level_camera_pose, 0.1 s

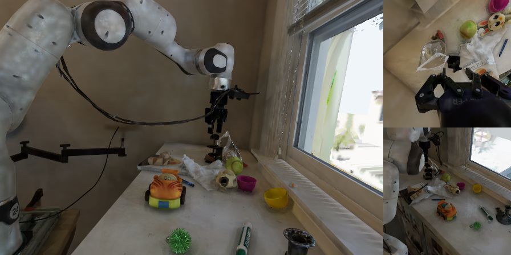R 108 134 891, -1 100 -1, -60 -1 -80, 65. Camera 266, 1 14 99, 100 -8 0
R527533473499600499440499420065

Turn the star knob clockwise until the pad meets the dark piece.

R527533471501600500477500403065
